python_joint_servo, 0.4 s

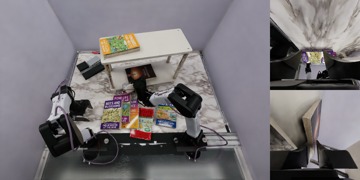R joints 49 118 58 37 37 -78, 411 -13 87, 92 18 -33, 32 10 94, 25. L joints 26 73 44 -63 5 -60, 158 335 64, -2 -10 -99, 100 -7 -1, 80. Camera -110 43 851, 49 -1 -87, -1 -100 0
right.servo_j([0.861, 2.054, 1.015, 0.642, 0.638, -1.368])
right.gripper.move(0.025)
left.servo_j([0.455, 1.278, 0.760, -1.104, 0.093, -1.042])
left.gripper.move(0.080)

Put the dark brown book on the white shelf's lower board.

right.servo_j([0.859, 1.959, 1.104, 0.256, 0.603, -1.227])
right.gripper.move(0.032)
